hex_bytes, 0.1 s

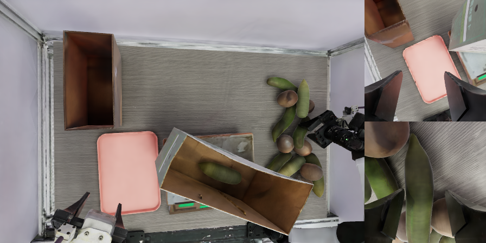R 647 801 -42, 3 95 31, 72 19 -67, 63. L -86 471 -171, 29 64 71, 93 0 -38, 65. Camera 852, 17 99 -1, 99 -17 0

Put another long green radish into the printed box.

7F180281B80080080045B800800800800800800428
